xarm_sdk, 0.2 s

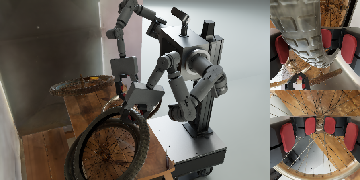R 377 10 150, 0 40 -92, 72 -64 -28, 3. L 492 336 247, 31 -25 -92, 94 -6 34, 1. Camera 866 1477 1285, -28 -78 -56, -94 34 0
right.set_servo_cartesian([377.2, 10.4, 150.1, -163.0, -16.6, 43.5])
right.set_gripper_position(22)
left.set_servo_cartesian([492.4, 335.9, 247.2, 159.7, 12.6, 81.6])
left.set_gripper_position(9)

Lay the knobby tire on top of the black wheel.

right.set_servo_cartesian([384.3, 11.1, 149.9, -163.2, -16.6, 44.0])
right.set_gripper_position(0)
left.set_servo_cartesian([486.0, 336.9, 241.4, 160.8, 12.4, 82.3])
left.set_gripper_position(0)
